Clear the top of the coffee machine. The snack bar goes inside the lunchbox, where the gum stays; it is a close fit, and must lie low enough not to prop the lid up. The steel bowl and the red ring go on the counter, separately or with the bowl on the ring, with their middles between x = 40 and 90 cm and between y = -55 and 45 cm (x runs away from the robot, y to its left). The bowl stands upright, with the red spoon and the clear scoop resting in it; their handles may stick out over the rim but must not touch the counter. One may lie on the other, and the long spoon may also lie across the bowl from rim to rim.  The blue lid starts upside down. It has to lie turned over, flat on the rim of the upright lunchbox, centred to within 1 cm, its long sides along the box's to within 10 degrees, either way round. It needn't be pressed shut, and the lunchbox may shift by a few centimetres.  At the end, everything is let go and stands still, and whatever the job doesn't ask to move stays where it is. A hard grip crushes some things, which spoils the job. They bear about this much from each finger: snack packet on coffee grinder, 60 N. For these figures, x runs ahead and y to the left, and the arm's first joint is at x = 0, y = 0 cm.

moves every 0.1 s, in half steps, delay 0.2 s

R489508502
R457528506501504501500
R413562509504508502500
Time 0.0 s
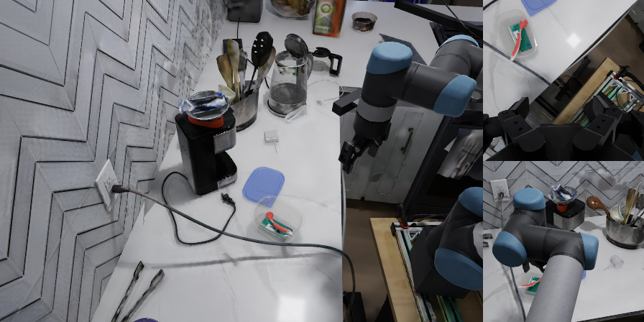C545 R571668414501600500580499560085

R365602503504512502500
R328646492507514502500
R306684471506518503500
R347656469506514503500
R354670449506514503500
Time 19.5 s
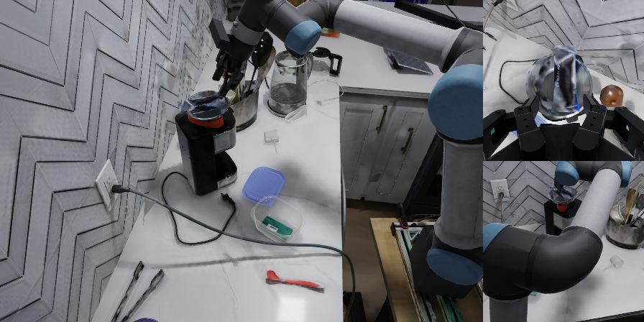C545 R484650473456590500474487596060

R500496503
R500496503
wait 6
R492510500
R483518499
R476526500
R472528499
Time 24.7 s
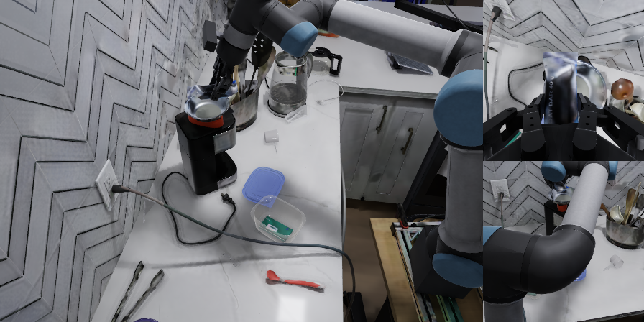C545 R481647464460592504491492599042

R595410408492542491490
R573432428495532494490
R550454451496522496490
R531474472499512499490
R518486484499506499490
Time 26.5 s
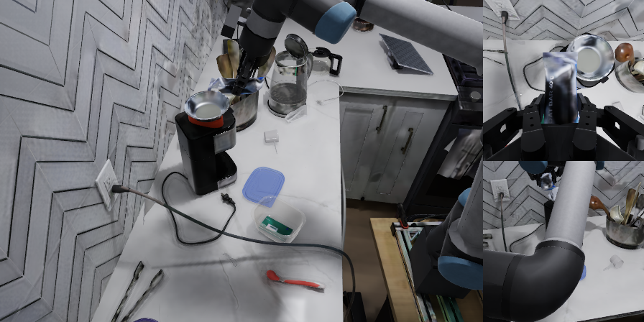C545 R497633447467594509517497598042

R529700436492534491490
R546732420491540490490
R541686435493532493490
R559698425493536493490
R578706416493538493490
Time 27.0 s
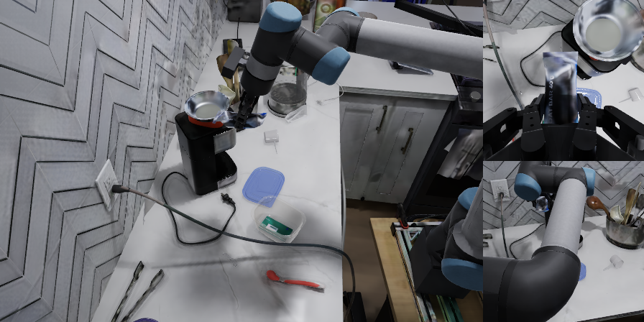C545 R500657440473596510531499595042

R599722404493542493490
R584676423495534494490
R597674420497534494490
R604664421497532494490
R611656423497530494490
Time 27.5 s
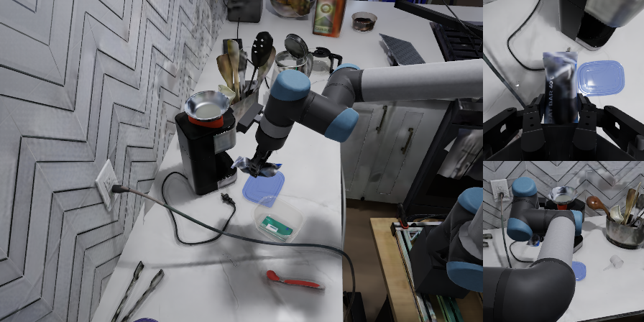C545 R511688427479597511549501587042

R607638430499528496490
R586606446499522496490
R558568463500514497490
R535538479501508499490
R517520490
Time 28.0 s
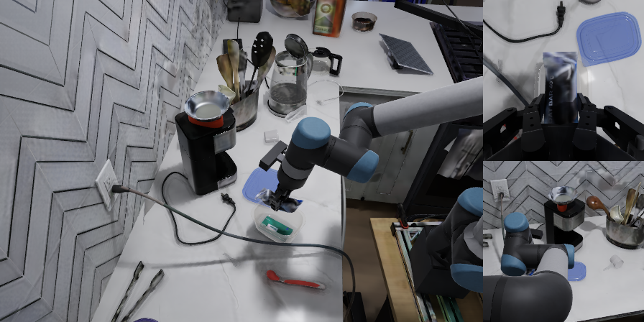C545 R526710417483598512561500579042

R507508496
hold
hold
hold
hold
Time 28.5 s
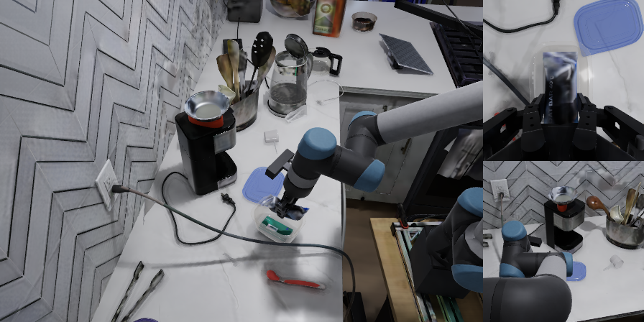C545 R530713415484598513563500578042

R494510503495500494490
R493520507491500490490
R488532511487498485490
R487536512485498484490
R487540512485498484490
R487544512485498484490
R488546511485498484490
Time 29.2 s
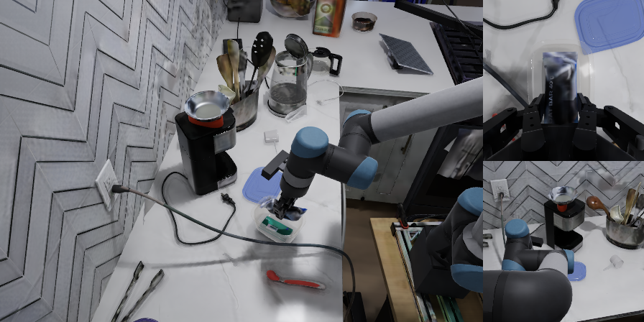C545 R529716416489599509563500578042

R488548511488498484490
R490540509489498485490
R491542508492498491490
R494542505495500494490
R494546503
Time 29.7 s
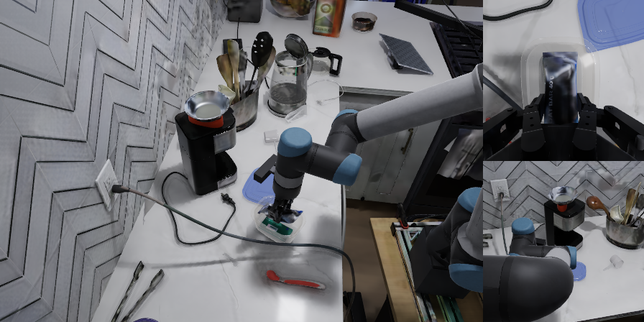C545 R527723417497600503562500579042

R494548503
R497546503
R499536501
R500528500
R500520500
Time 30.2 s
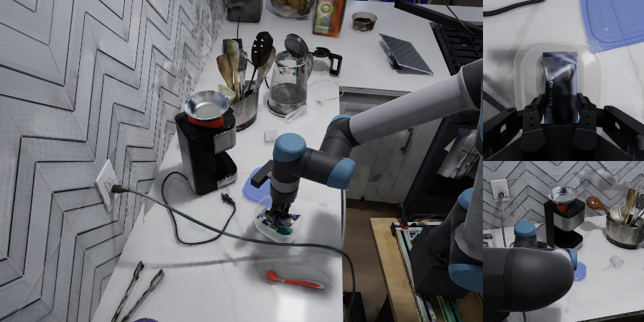C545 R526729417498600502562500579042

R500516500
R500512500499500499514
R500510500499500499508
R501508499499500499508
R501506499499500499508
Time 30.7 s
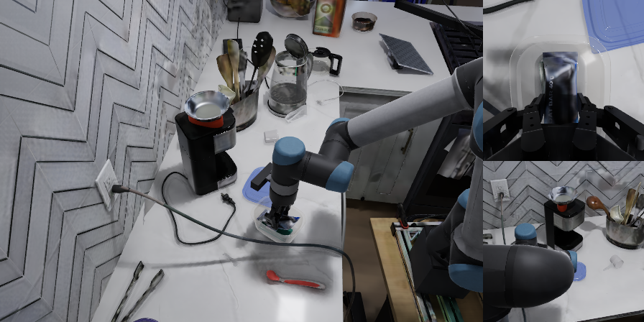C545 R526731418498600502562500579042

R500504500499500499508
hold
hold
hold
hold
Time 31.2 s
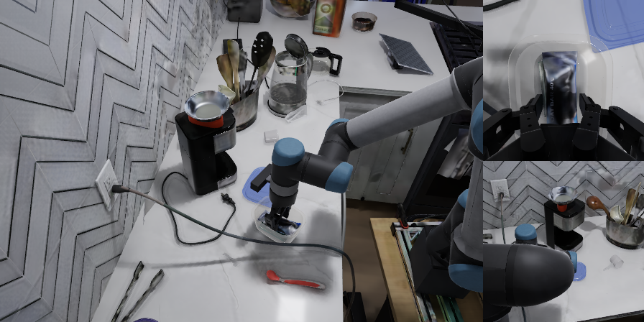C545 R526732417499600501562500579050

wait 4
R500460500
R500422500
R488378508504498499500
R477344516506496497500
R448334531515490492500
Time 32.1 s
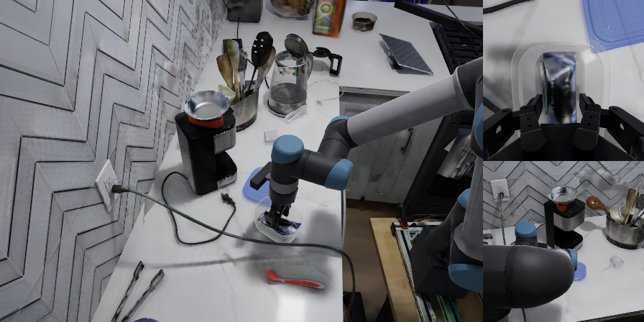C545 R526729418499600501562500579050

R455368528513490494500
R434372538517488490500
R420374546520486487500
R404368555526482484500
R392360563528480483500
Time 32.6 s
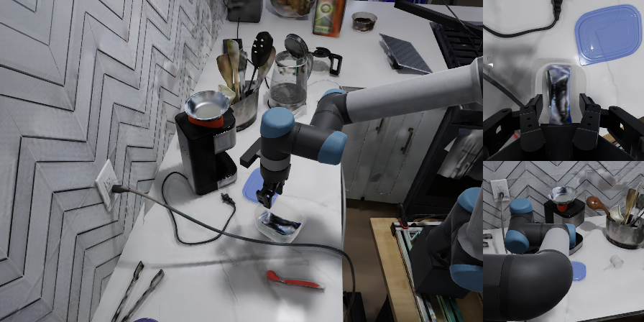C545 R520708422503600507559493581050

R415392550522484485500
R411388551523484484500
R408386554523484484500
R397374559526482481500
R388364564529482482500
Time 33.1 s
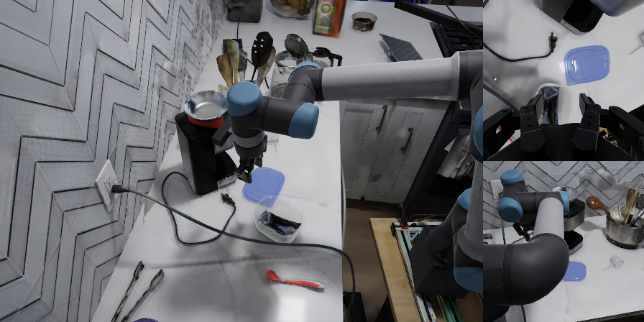C545 R506689430509598519550479584050

R413394550522486485500
R411392551523484484500
R404392555525484483500
R389386563528480480500
R405408554523484484500
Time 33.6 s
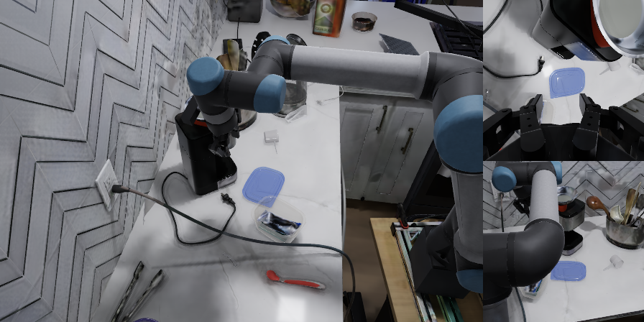C545 R491671439515593533541464584050

R426434540519488488500
R449460527512492492500
R465478518509494495500
R474488513504496496500
R480494510504496496500
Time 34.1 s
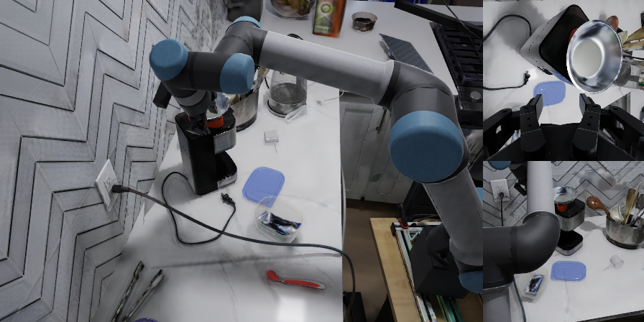C545 R478658446519588544532452582050

R483496508
R484496506
R486498505
R486498505
R488498505501498499500
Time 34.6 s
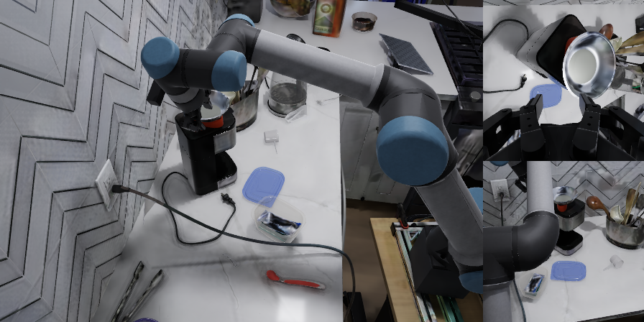C545 R475656448520587546530450581050

R488498505
R490500504
R490500504503498497500
R491500502
R493500504
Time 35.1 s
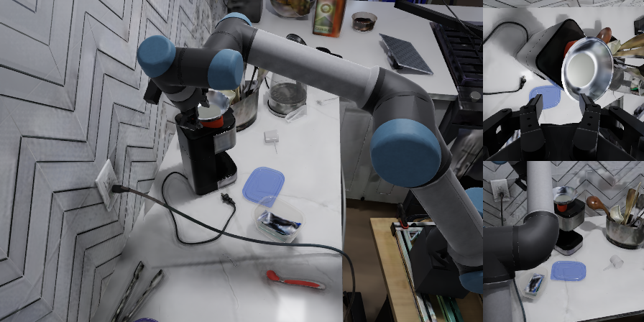C545 R473656449520586546529450581050

R491500502
R491500502
R491500502
R491500502
R491500502501498499500
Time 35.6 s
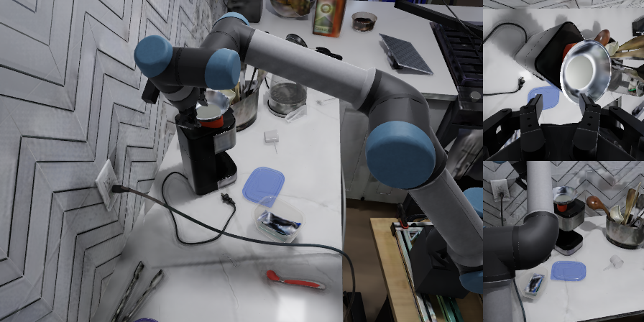C545 R472655450520586547528449581050

R493500504
R494500503
R496502501
R497502500
hold
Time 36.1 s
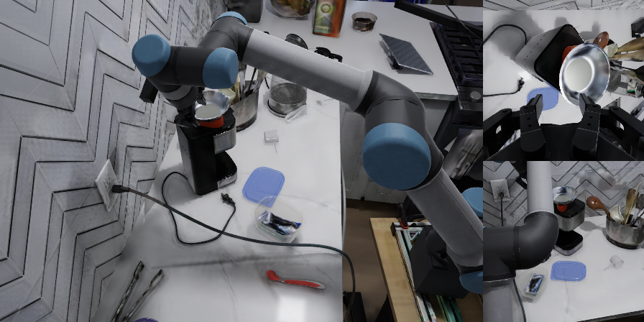C545 R471655450520586547528449581050

hold
hold
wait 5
R497510508500500500486
R495518515500500500486
R492528521497500500486
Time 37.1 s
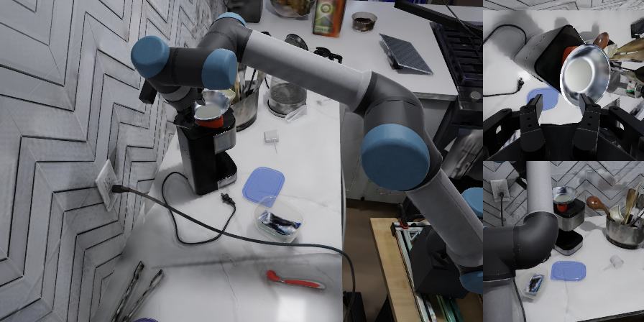C545 R471655450520585548527448581050

R492534526
R490536528
R494538527
R497542527
R501544528
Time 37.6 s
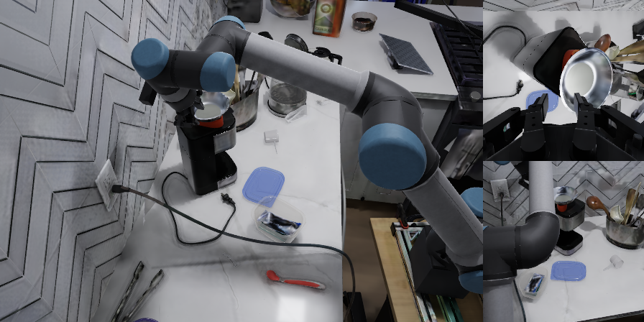C545 R470658453520586547527449581036

R504546529
R505534523
R505522517
R505512512
R504506507
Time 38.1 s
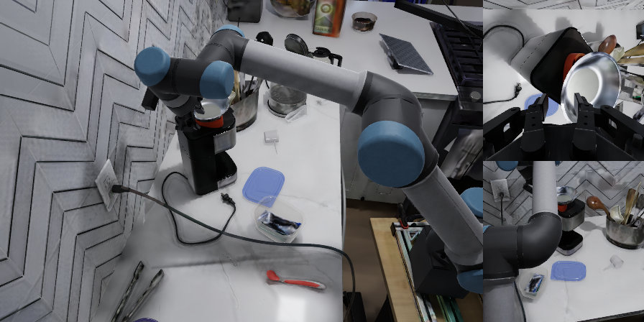C545 R470665457521586547527449582036

R505502506
R504498504499502501464
R504496504499502501464
R503494503499502501464
R503494503
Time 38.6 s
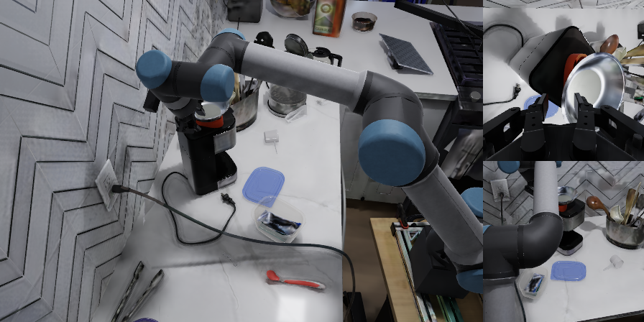C545 R470667458521586547527449582036

R501494501499500501475
R501496501501500501490
R501496499500500500490
R501498499500500500490
hold
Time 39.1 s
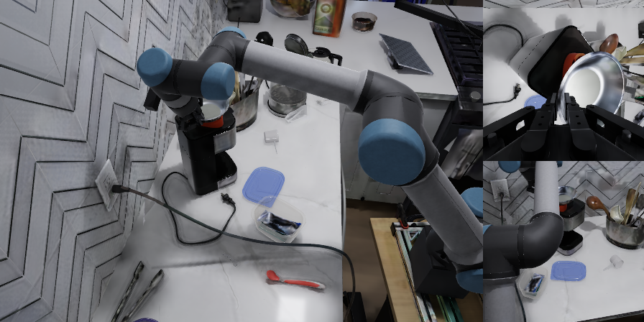C545 R470667458521586546528450582010

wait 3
R503474494
R505448487500498500490
R516426461500486500490
R527412438500474503490
R532414422500468503490
R537420415499466501490
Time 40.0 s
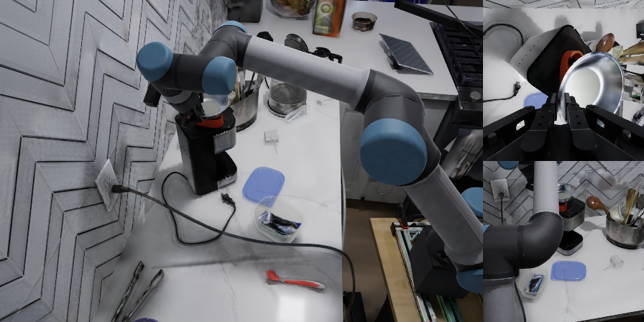C545 R471662456520586546526450582010

R529444433499474501490
R521464454499482501490
R511482474499490501490
R504492486
R502498493
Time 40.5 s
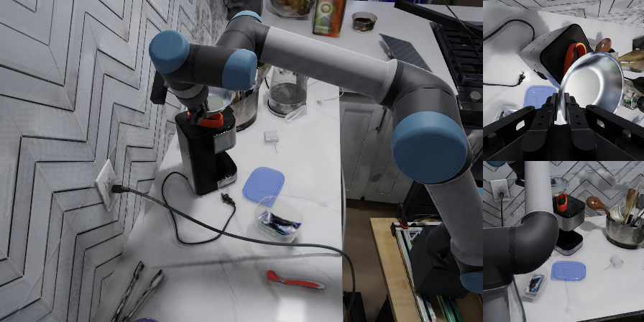C545 R476651446512587548515450586010

R499500496
hold
hold
hold
hold
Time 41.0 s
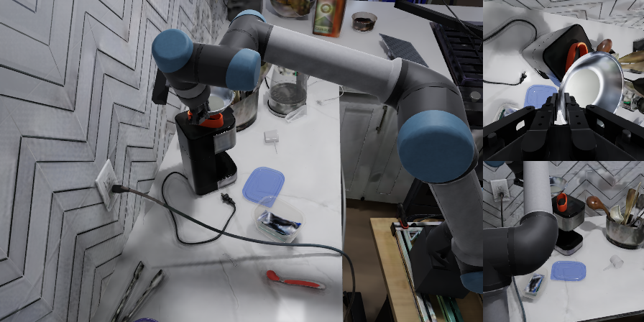C545 R476650445511587548514451586010

R496508490
R491528457500494500490
R482560406500488500490
R478600345500482500490
R484638280499476501490
R489618313499480501490
R508642271499474501491
R512606329499482501491
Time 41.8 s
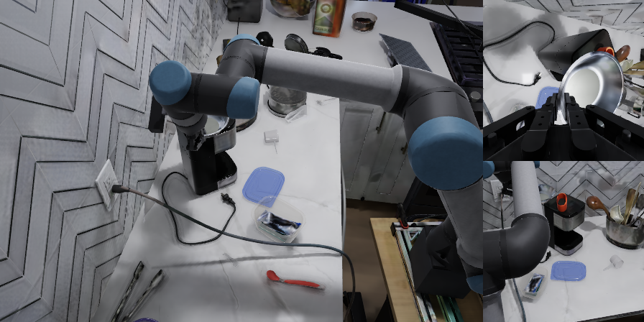C545 R474661428508587549507451587010

R536636284500476503491
R535606333500482503491
R564638285500476503491
R556608333499480501491
R592638289499474501491
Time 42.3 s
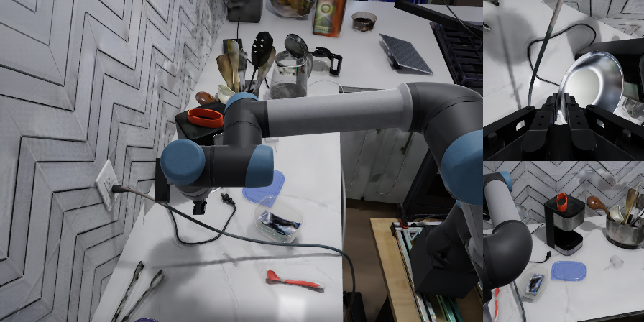C545 R476680398501587549498451587009

R577606341499480501491
R616634306499474501491
R595602354499480501491
R634626329499476501491
R667638321499474501491
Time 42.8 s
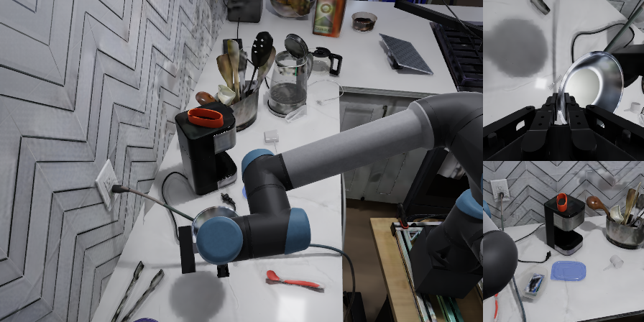C545 R488698370495588548487452587009

R641612355499478501491
R661616359499476501491
R664608378499478501491
R658598394499480501491
R633578420499484501491
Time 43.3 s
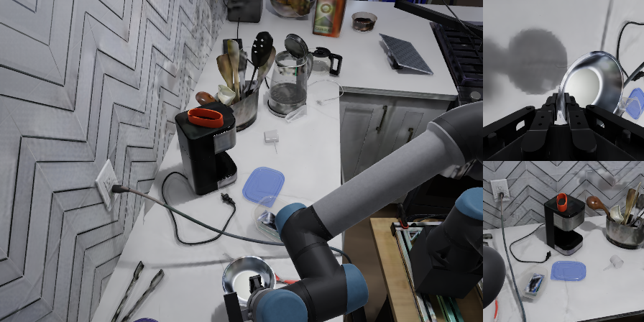C545 R509716346488588546476453585009

R592552449499490501491
R555530472499494501491
R528514486
R513506494
R506502497
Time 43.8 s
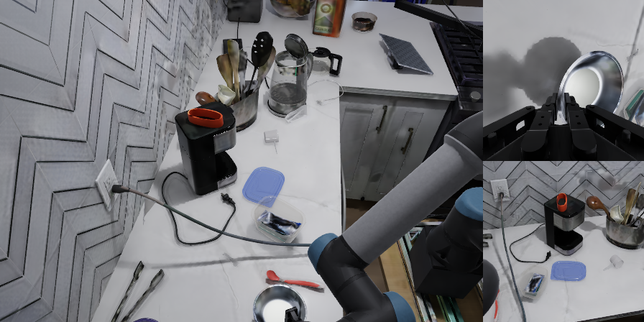C545 R526727335484588544470453583009

hold
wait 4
R500512500
R500524500
R500534500
R500544500
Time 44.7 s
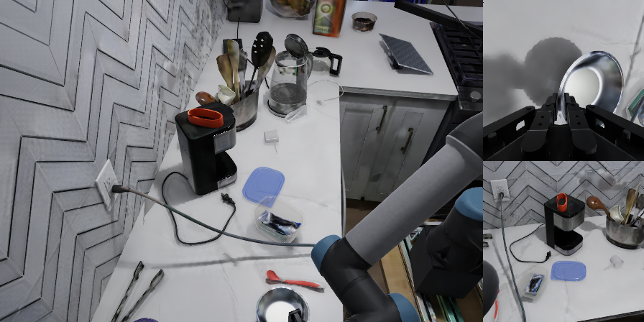C545 R528728334484588544470453583009

R500550500
R500548500
R501538501
R501530501
R501522501
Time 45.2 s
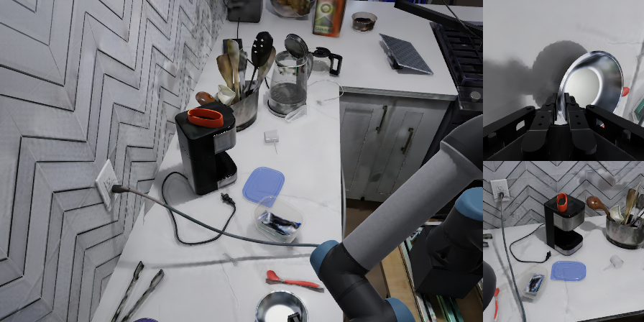C545 R527733334483588544470453583009

R501518501
R501514501501500499523
R501510501501500499523
R501508501501500499523
R501508501501500499523
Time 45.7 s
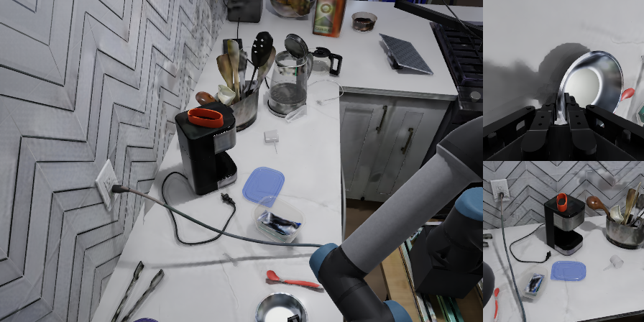C545 R527735334483588544470453583009

R501506501501500499516
R500506500
hold
hold
hold
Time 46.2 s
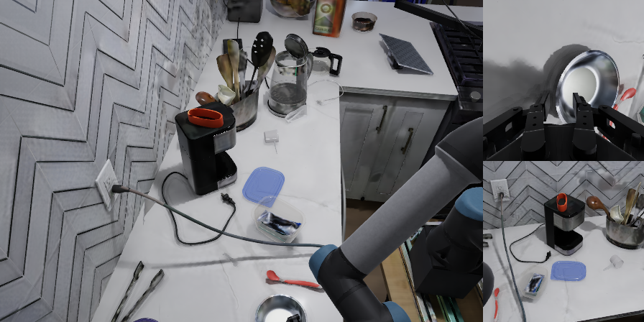C545 R528736334484588544470453583032

hold
R499496499
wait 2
R505466485
R510434472
R511390468496504501536
R513354467491508502536
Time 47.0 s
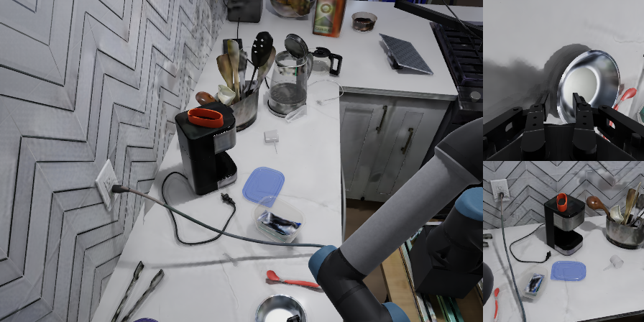C545 R528736334484588545470453583032

R510330475487514504536
R506316483484518503536
R505356490487516504525
R503364494487516504510
R501370499487516504500
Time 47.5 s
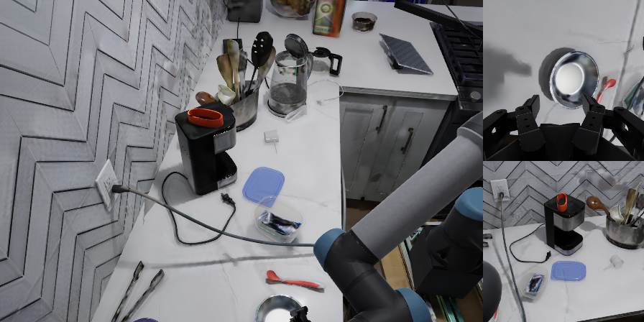C545 R529715329485590542474456586063

R500400500490512504500
R501428501494510503500
R501456501496506501500
R501476501
R501488501
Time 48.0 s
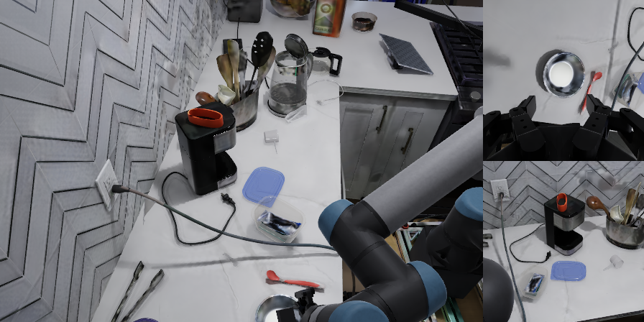C545 R529699329487592538481460590068

R500492500
R499496501
hold
hold
hold
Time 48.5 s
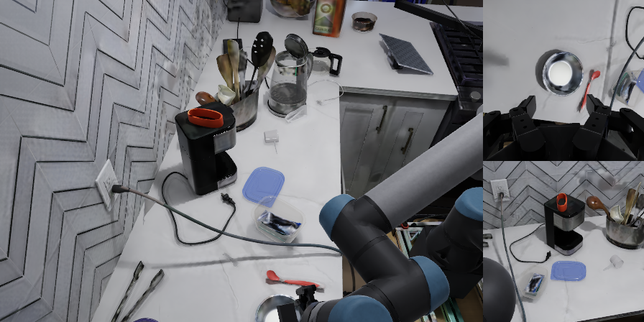C545 R529697329487592537482461590068

hold
R490498507
R463492528496506498500
R422480563492512497500
R374468609485520495500
R332454663480528493500
R359462642483524494500
R338452690479528495500
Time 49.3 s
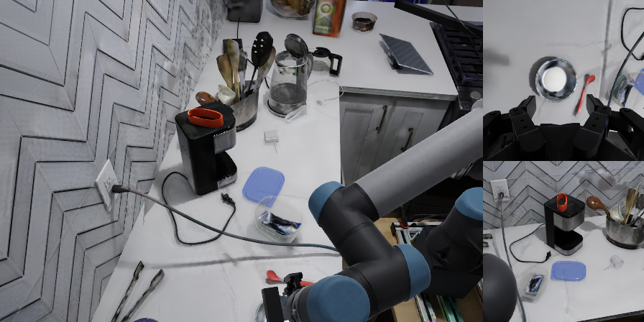C545 R521694336489593534486464592068

R326442742476532497500
R361454704480526499500
R351442762476530500500
R396458700482522501500
R391446761479528503500
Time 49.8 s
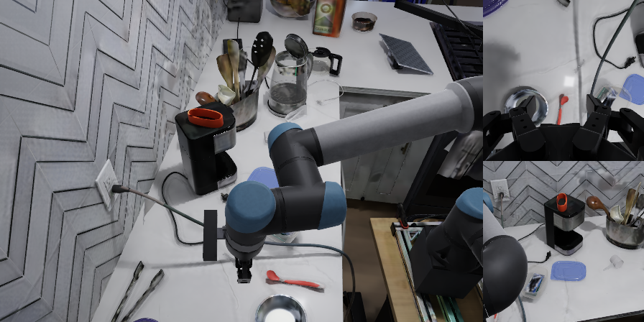C545 R496685365495597525500475597068

R422460703484522503500
R421448767481526506500
R443462708486520505500
R448450766483524508500
R465462705487518506500
